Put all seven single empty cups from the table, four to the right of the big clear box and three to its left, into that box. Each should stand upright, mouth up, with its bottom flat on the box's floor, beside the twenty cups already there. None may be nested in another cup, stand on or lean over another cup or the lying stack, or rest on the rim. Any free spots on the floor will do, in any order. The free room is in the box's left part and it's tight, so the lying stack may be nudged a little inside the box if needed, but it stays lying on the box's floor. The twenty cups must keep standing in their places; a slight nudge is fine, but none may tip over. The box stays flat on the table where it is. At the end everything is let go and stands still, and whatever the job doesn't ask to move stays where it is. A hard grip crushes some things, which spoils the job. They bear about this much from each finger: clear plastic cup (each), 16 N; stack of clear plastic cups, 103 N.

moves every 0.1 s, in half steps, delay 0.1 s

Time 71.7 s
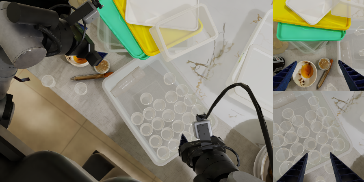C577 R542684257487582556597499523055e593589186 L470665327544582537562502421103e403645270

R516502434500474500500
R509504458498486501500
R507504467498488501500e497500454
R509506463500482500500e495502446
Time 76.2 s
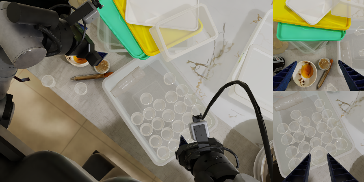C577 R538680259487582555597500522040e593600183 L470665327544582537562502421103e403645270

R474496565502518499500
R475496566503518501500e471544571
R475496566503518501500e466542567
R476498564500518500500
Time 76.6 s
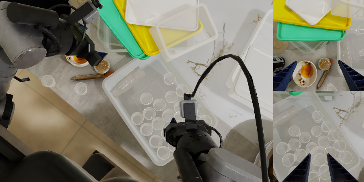C577 R532679272495582557600500509040e588608199 L470665327544582537562502421103e403645270

R474496565502518499500
R477496565502520499500
R476498564500518500500
R477496565501518502500
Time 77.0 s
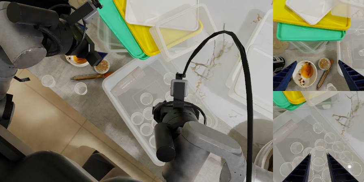C577 R527679285503582557600500495040e579613213 L470665327544582537562502421103e403645270

R477496565503520501500e445520553
R476498564502520499500e439518552
R475498562500520500500
R478496564500520500500
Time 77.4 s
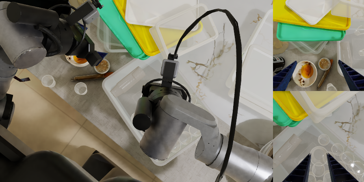C577 R521679297511582556598500482040e567616224 L470665327544582537562502421103e403645270

R488496541500512500500
R490500531500506500500
R488504536500506500500
R484502536503504501500
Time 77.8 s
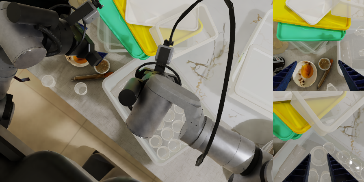C577 R518680306516582555596499473040e559616231 L470665327544582537562502421103e403645270

R493502524
R494508517
R494512515
R496514509e490490510
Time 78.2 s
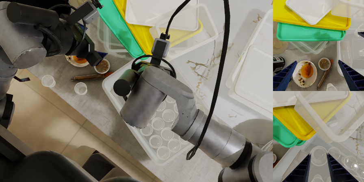C577 R516681311516582555596500472040e554616233 L470665327544582537562502421103e403645270

R498512508e491488509
R499510510
R496512509
R495512507
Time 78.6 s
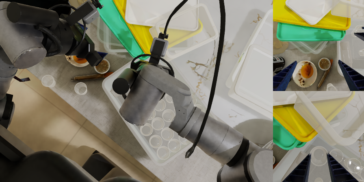C577 R516684312516582555596500472040e553615234 L470665327544582537562502421103e403645270

R498508505
R498504501
Re498490505
Re498490505
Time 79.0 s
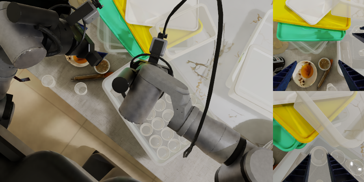C577 R515685313516582555596500472040e552616234 L470665327544582537562502421103e403645270

R499496503
hold
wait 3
R500518500
R499536498
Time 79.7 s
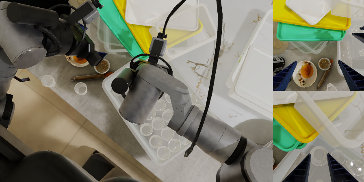C577 R515685313516581556596500472040e552615235 L470665327544582537562502421103e403645270

R503552496
R502560499
R504542498
R503522496
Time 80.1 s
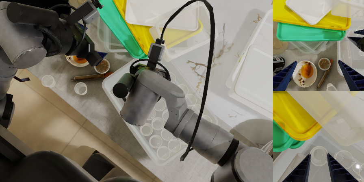C577 R515695313516582556596500473040e550619234 L470665327544582537562502421103e403645270

R503506501500502500508
R502504499498502501508
R503502501500502500506
Re499486507
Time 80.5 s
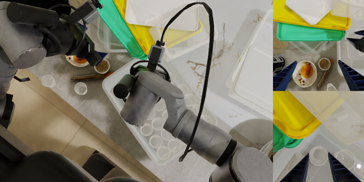C577 R515696313516582555596500472047e550619234 L470665327544582537562502421103e403645270

R500478500e507474508
R503454501
R510446485497488499500
R518450470493478499500
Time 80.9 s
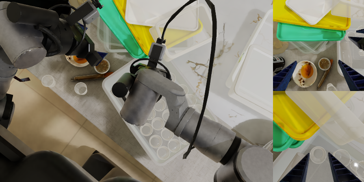C577 R516691312516582555596500473047e552615234 L470665327544582537562502421103e403645270

R529466457490478499500
R529478450492478498500
R533490443492478498500
R532496441491478500500
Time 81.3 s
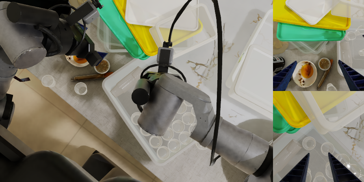C577 R522685303508585552599496490047e565610229 L470665327544582537562502421103e403645270

R532502439491478500500
R532502439490478499500
R532504439490478499509e546494452
R533502440491478500509e544496448
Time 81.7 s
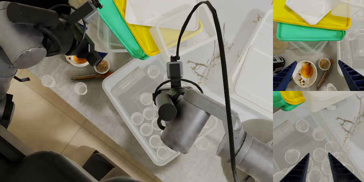C577 R529684291501589547600495508049e576606220 L470665327544582537562502421103e403645270

R532502439491480500505
R532500441491480500500
R531502440490478499500
R535502439490478499500
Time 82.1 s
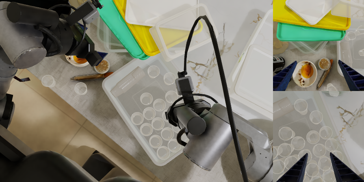C577 R536684279494591540597495525055e584603209 L470665327544582537562502421103e403645270

R532502439491478500500
R535502439490480499500
R532504439490480499500
R533504443491480500500e518490449
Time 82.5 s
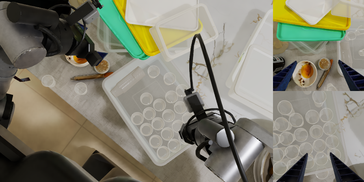C577 R544684266489594533591496542055e590599199 L470665327544582537562502421103e403645270

R521504463494490501500e509500467
R516506471496494500500
R516508466493488499500
R519508464493490499500
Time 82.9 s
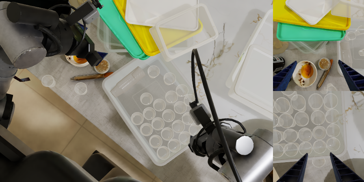C577 R548685258486595527585497552055e592597192 L470665327544582537562502421103e403645270

R514506476496494500500
R508510482496496502500
R506514485496496502500
R508516486497498499500
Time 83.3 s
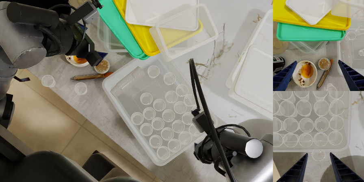C577 R551687254485596524582499558055e593597188 L470665327544582537562502421103e403645270

R507514487497498499500
R505512488
R506510490496498502500
R508512489
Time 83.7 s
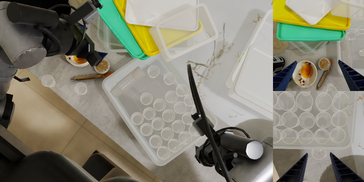C577 R552689252484596522580499560055e593597187 L470665327544582537562502421103e403645270

R505508493497500499500
R503504496
hold
hold
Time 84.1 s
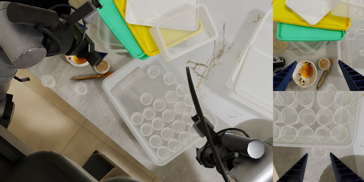C577 R553691251484597521579500562055e593597187 L470665327544582537562502421103e403645270

hold
hold
hold
hold
hold
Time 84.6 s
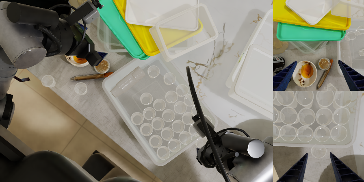C577 R553691251485597520579500561055e593597187 L470665327544582537562502421103e403645270

R500512500
R500524500
R501530497500500500495
R499530498500500500495
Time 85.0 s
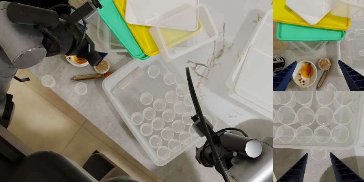C577 R553694251485597521579500561055e593599188 L470665327544582537562502421103e403645270

R499524498500500500494
R501518497
R501510497500502500490
R499504498500500500490
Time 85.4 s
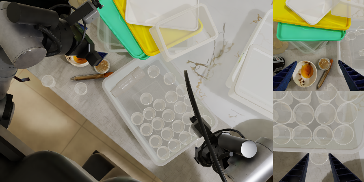C577 R553698251485597521579499561047e593601188 L470665327544582537562502421103e403645270

R499502498500500500491
R499500498
hold
hold
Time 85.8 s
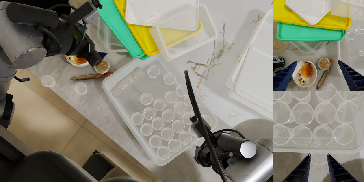C577 R553698251485597521580499561040e593601188 L470665327544582537562502421103e403645270

R500500500500500500507
R508494489
R513488479
R508468486
R501450497
R501436506
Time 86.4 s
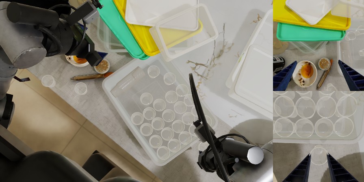C577 R555694247485597520580500560040e594598184 L470665327544582537562502421103e403645270

R503430505
R491436516
R482444526e498490517
R467462539501502502500e494508540
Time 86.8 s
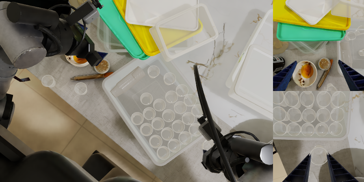C577 R554681249485597520580500560040e594592185 L470665327544582537562502421103e403645270

R457478551
R455488555502504499500
R457492554
R457494554502502499500
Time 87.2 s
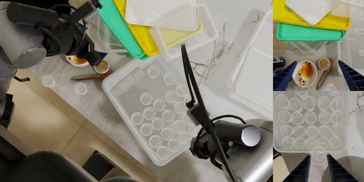C577 R544677258485597521581500558040e591594196 L470665327544582537562502421103e403645270

R458498553500504500500
R458498553
R460498552500504500500
R458498553502506499500e465520556
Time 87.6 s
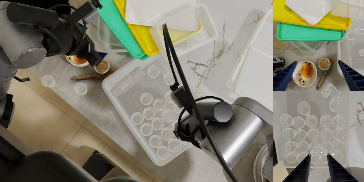C577 R535677269485597521582501557040e585597209 L470665327544582537562502421103e403645270

R458500553e459520554
R454498553500504500500
R459496554
R458496553500504500500
